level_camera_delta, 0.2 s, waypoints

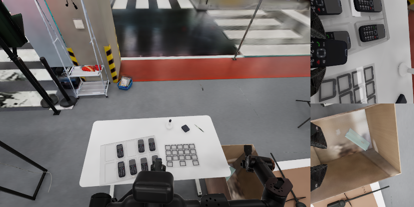R 722 1206 392, 42 89 20, 90 -36 -26, 31. L 34 1217 408, 5 70 71, 100 -1 -7, 54. Camera 1279, 1 76 65, 100 -1 0

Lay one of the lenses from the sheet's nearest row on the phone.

R381511518491488514532 L500500500500499500476
